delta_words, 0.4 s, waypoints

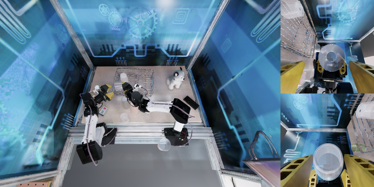R -132 674 466, -59 -1 81, 2 100 3, 61. L -227 687 436, 68 6 73, 6 -100 3, 92. Camera 953, 0 86 51, 100 0 0

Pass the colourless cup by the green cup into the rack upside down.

R left 14 down 27 away 29 tipaway 16 ccw 14 tipright 20 close 40 L right 33 down 39 near 60 tipnear 3 cw 5 tipleft 27 close 50
